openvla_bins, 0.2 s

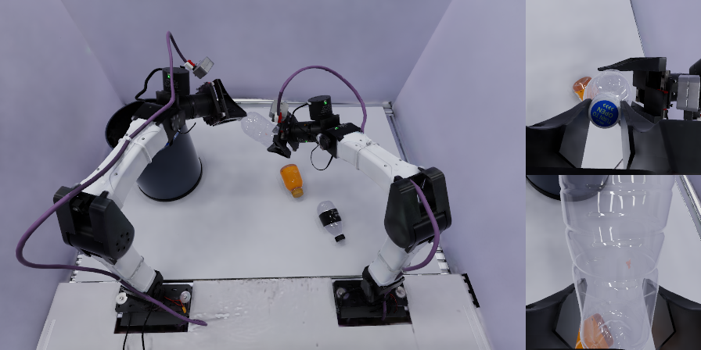R 30 -109 833, -85 -5 52, 24 -92 32, 58. L -68 -169 748, 72 -28 63, 63 -11 -77, 28. Camera 856, 1 -52 -85

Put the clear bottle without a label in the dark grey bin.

128 128 128 128 128 128 255 128 128 128 128 128 128 0
